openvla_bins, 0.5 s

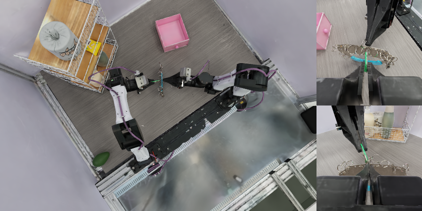R 36 -133 1058, -99 -11 -7, 11 -99 12, 3. L -32 -120 1046, 93 -25 27, 28 96 -9, 3. Camera 1181, 0 -11 -99

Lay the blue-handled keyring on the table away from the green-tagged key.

126 133 127 128 135 182 0 128 128 128 127 128 128 0
